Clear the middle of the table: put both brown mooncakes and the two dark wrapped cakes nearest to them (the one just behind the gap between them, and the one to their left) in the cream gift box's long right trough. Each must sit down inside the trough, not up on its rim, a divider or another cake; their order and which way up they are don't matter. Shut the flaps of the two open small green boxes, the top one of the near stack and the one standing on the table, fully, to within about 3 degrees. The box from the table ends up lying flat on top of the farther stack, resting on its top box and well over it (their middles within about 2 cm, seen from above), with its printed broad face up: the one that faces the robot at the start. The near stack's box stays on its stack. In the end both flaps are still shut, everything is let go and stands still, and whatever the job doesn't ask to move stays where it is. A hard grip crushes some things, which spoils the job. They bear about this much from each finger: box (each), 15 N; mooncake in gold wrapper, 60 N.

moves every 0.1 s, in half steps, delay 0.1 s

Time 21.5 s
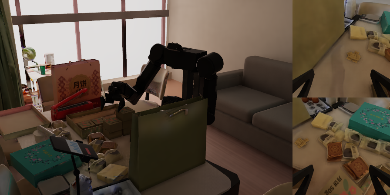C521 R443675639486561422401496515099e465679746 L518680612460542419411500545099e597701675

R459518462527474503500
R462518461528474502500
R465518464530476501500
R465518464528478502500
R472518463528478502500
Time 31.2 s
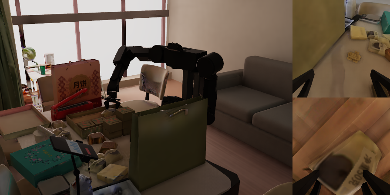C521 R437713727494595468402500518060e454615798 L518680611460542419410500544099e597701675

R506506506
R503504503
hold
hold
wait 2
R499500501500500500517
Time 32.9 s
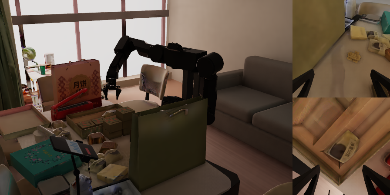C521 R437684726495597476402501520075e457602800 L518680611460542419410500545099e597701675

R515432371493494502500
R523464351490490499500
R520474354493490502500
R514478360494494500500
R510482364497496500500
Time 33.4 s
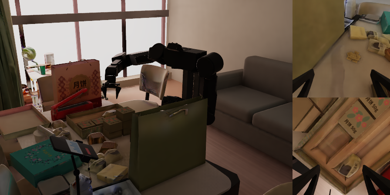C521 R440676697496597477401500517075e449627786 L518680612460542419411500545099e597701675

R505492373501498499500
R505494373501498499500e445500369
R501492380504498501500
R501492383506496503500
R505498378506498500500e471470365
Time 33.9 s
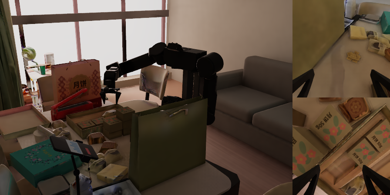C521 R443676667498598480401501515075e438635755 L518680612460542419411500545099e597701675

R502496378507498501500e479464365
R497492381507500501500
R499496378506500500500
R501498380507500498500
R497496381506502500500e518452371
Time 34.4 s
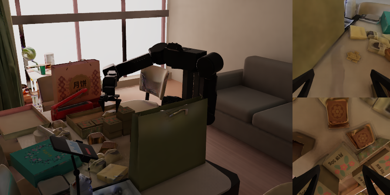C521 R445677637499599486401501513075e437631723 L518680612460542419411500545099e597701675

R494500381506502500500e525446375
R488510387509502503500
R493554414506504500500
R493588444504504498500
R490606485507504498500e526522461
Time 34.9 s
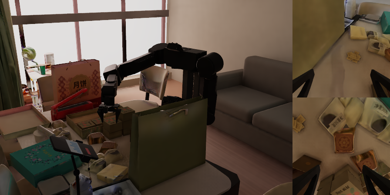C521 R448684611500599488401501510075e444627697 L518680611460542419410500545099e597701675

R486610506506508500500e519524477
R490584510
R499568504
R503548500
R499534501
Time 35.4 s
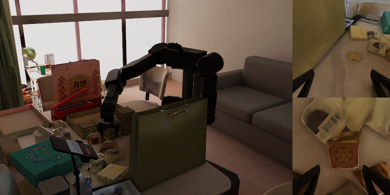C521 R446705612499600491401501514075e448633692 L519680611460542419410500544099e597701675

R496516502
R497504500
hold
hold
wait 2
R494510497500498500524
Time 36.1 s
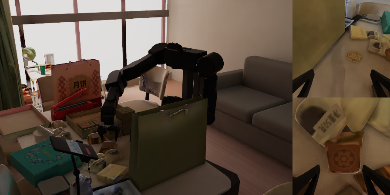C521 R446707612499600491401501514075e450635691 L519680611460542419410500544099e597701675

R489522497500500500524
R489532500503502500514
R493540504
R494540503
R497538503
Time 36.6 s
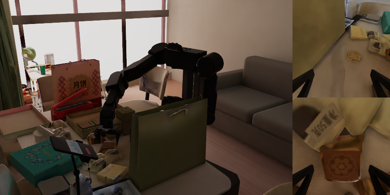C521 R444714611500600491401501513098e452637689 L519680611460542419410500544099e597701675

R496530504
R499524504
R497514503
R499506501
hold
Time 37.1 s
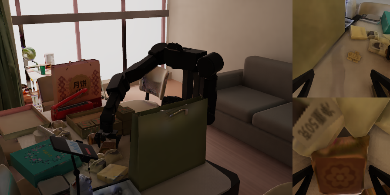C521 R444718611499600491401501514098e454639687 L519680611460542419410500544099e597701675

hold
hold
R500500500500500500494
R500500500500500500494
R500500500500500500488
R500500500500500500488
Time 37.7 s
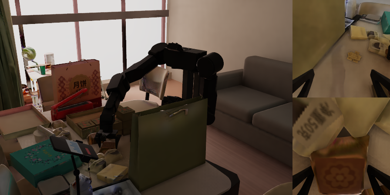C521 R444718611499600491401501514089e454639687 L519680611460542419410500544099e597701675

R500500500500500500488
R501500499500500500488
R501500499500500500488
R500500500500500500488
R500500500500500500488
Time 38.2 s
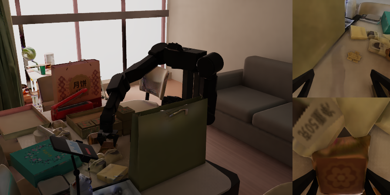C521 R444718611499600491401501514065e454639687 L519680611460542419410500544099e597701675

R499500501500500500488
R500500500500500500488
R499500501500500500494
R499502501500500500494
R493486502500500500494
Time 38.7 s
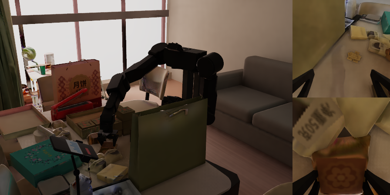C521 R444718611499600491401501514063e453638687 L519680611460542419410500544099e597701675

R484472502500500500504
R477440501
R470408499
R465378505493504502500
R472364512492504500500
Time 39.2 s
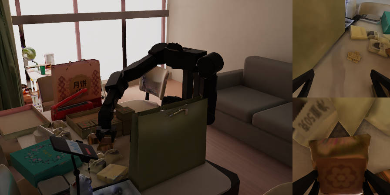C521 R439708614498600495401499515063e449634692 L519680611460542419410500544099e597701675

R470396543490510499500
R456430569490518499500
R449464595494522497500
R444478599496526499500
R454486597497526497500e468484597
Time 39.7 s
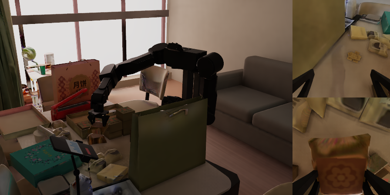C521 R426694632495600493406498534063e438627711 L519680611460542419410500544099e597701675

R456488596496524496500e475480593
R449486600497524500500
R444482602497526500500
R447486599499526499500
R449488597497526497500
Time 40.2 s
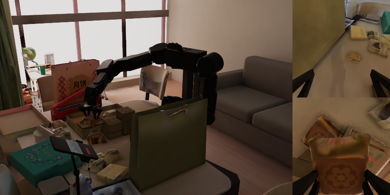C521 R412694658495600495417498555063e434624733 L519680611460542419410500544099e597701675

R447486596496528499500
R444482599494530500500
R444484599496528499500
R444486599496528499500
R444504593497528500500
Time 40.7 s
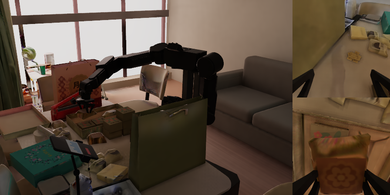C521 R399693682494600495432499573063e434623750 L519680611460542419410500544099e597701675

R443524592497528500500e508496546
R461556565499520499500
R476574543501512501500
R495578523501506499500
R504568504
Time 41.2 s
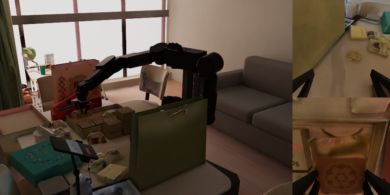C521 R390707696492600495443499582063e435625756 L519680611460542419410500544099e597701675

R503542491
R501528493
R499514499
R500504500
R501500496
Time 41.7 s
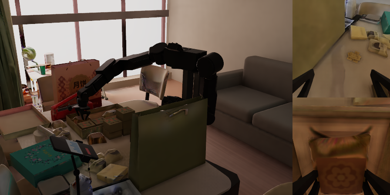C521 R390713696492600495443499582063e435630754 L518680611460542419410500544099e597701675

R501500496
R501500496
R501500496
R501500496
R501498496
R501498496
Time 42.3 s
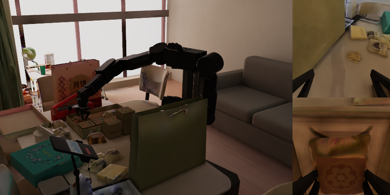C521 R390713696492600495443500582063e435630754 L518680611460542419410500544099e597701675

R501498496499500499518
R501496496499500499518
R500482497500500500513
R499468499
R497436497
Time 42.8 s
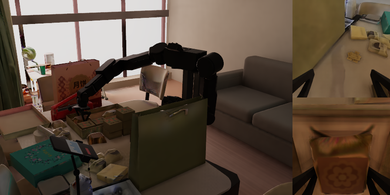C521 R391713696494600496444500583080e435628754 L518680611460542419410500544099e597701675

R498406493
R509398473494492506500
R527408451494488506500
R553446418493480504500
R562472399493476507500
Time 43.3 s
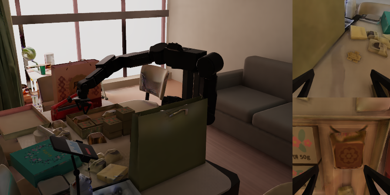C521 R395695689493600494441501581080e434623754 L518680611460542419410500544099e597701675

R573492388493476504500
R575494386493474504500
R569494395494476506500
R568494399494478506500
R569492398494478506500
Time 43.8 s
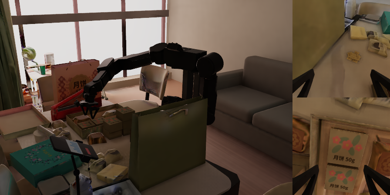C521 R411696664491599488429502570080e434626741 L518680612460542419410500545099e597701675

R569492398493478504500e507522432
R568492399492476506500e508522430
R571494399492478503500
R568500405496480504500
R565500402494482506500
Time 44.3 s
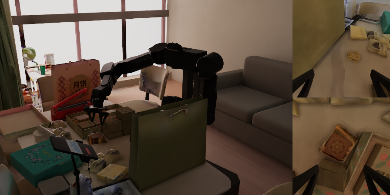C521 R428695639491598481417503556080e436630723 L518680612460542419410500545099e597701675

R557502405494484506500
R551500408496484507500
R548498408496484507500
R551496405496482507500
R547496407496484507500
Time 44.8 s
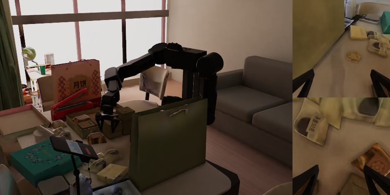C521 R445697615492596475409504542080e443633702 L518680612460542419410500545099e597701675

R544498407496486507500e547510421
R536510418496488507500e546518431
R536524430496492502500
R517548461500496503500
R502554483
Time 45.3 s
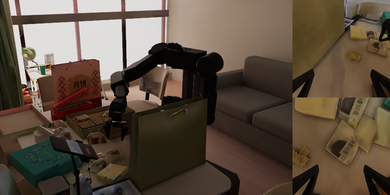C521 R457700595492595469405502530080e453636686 L518680611460542419410500545099e597701675

R490548499
R489538506
R492522506
R494510506
R496504504
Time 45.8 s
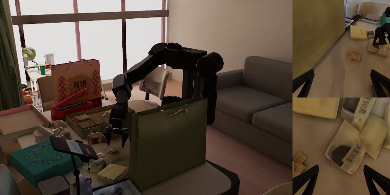C521 R456706594491595470405501532080e457639683 L518680611460542419410500545099e597701675

R496504504
R496504504
R496504504
R499504504
R497504503
hold
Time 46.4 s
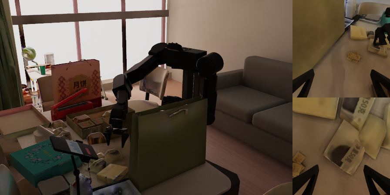C521 R456706595491595471405500531080e457639683 L518680611460542419410500545099e597701675

hold
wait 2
R493510496500498500506
R490520490500498500506
R486532492
R496538493
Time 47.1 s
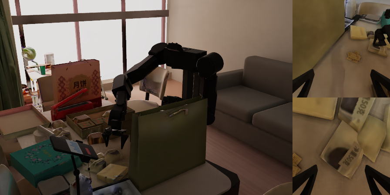C521 R454710594491595470405500530085e458640682 L518680611460542419410500545099e597701675

R501540496
R500540500
R500532500
R501524499
R503512497
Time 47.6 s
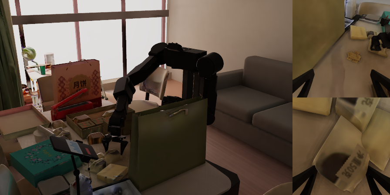C521 R454718594491595470405500531085e462643680 L518680611460542419410500545099e597701675

R503504497
R503498497
R504498496
R504498496
R504498496
R504498496
hold
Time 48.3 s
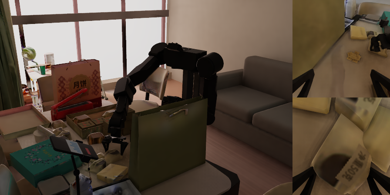C521 R454719593491595471405500531085e462643679 L518680611460542419410500545099e597701675

hold
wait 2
R499498499500500500494
R499498499500500500494
R499498499499500499488
R499498499499500499488
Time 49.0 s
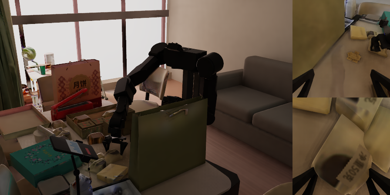C521 R454719593491595471405500530075e463643679 L518680611460542419410500545099e597701675

R500498500500500500488
R499498501500500500488
R500498500499500499488
R500500500499500499488
R500500500500500500488
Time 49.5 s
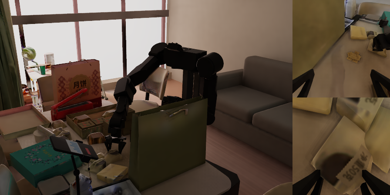C521 R454719593491595471405500530057e463643679 L518680611460542419410500545099e597701675

R500500500500500500494
R499498501500500500494
R492484500500500500494
R486470498500500500504
R479438499
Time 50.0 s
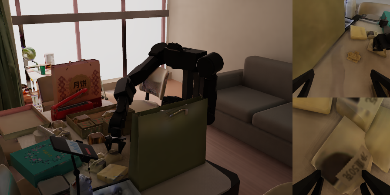C521 R454718593491595472405500530056e461641680 L518680611460542419410500545099e597701675

R470406499
R476378499494498500500
R486366500494498500500
R491374521493496499500
R486384541493494499500e444466568
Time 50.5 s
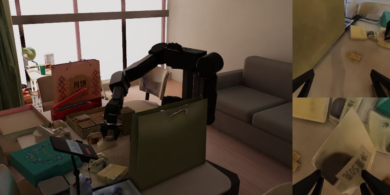C521 R449694596491596472405500531056e452633688 L518680611460542419410500545099e597701675

R471424577494494500500e437486595
R461456596494496503500
R463480611497494500500
R466488611499494499500
R470498612499494499500
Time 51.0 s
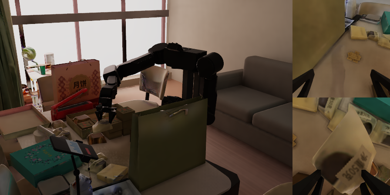C521 R438683620490595471404499529055e439629711 L519680611460542419410500544099e597701675

R473498612499494499500
R470498615500494497500
R466496614497494497500
R463494614
R462496616499498499500
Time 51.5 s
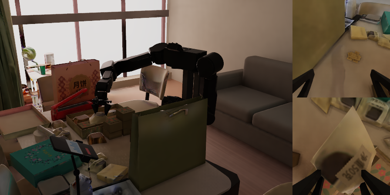C521 R428684647492595470403500524055e434627739 L519680611460542419410500544099e597701675

R463496614500496500500
R463496614
R463496614499498499500
R462496616
R458498617500498500500
